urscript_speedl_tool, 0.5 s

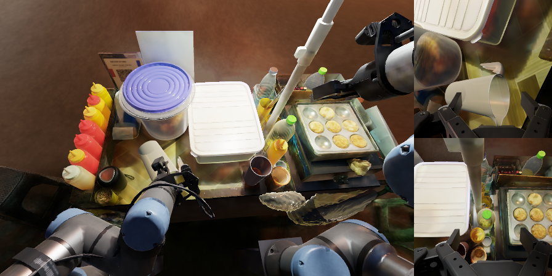R 324 345 329, -3 88 48, 100 -1 10, 88. L -97 607 211, -1 81 59, 41 54 -74, 87. Camera 758, 3 86 51, 100 -4 0

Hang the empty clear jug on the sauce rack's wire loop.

speedl(in_tool([0.000, 0.000, 0.000, 0.00, 0.00, 0.00]), a=5) # right
rq_move(0) # right
speedl(in_tool([0.007, -0.014, 0.049, 0.26, -0.20, 0.56]), a=5) # left
rq_move(0) # left
